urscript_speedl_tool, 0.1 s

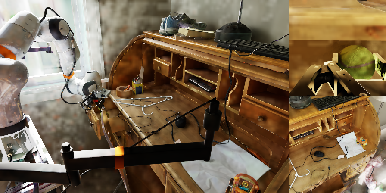R -292 699 1205, 12 99 7, -45 -1 89, 62. Camera 751, 0 41 91, 100 0 0

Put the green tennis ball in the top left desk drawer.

speedl(in_tool([0.004, -0.002, 0.031, 0.00, 0.00, 0.00]), a=5)
rq_move(193)
